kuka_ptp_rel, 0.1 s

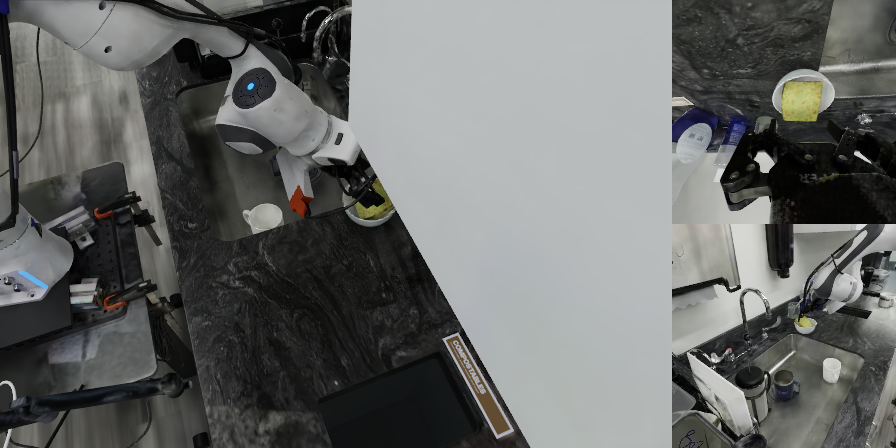R joints -13 25 3 -119 32 179 -38, 700 -168 100, 58 -7 -81, 11 99 -1, 88. Camera 423 -670 800, 20 52 -83, 93 -36 0

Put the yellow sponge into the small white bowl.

PTP_REL {A1 1.00, A2 -1.45, A3 -1.20, A4 -0.62, A5 -1.07, A6 -0.70, A7 1.27}
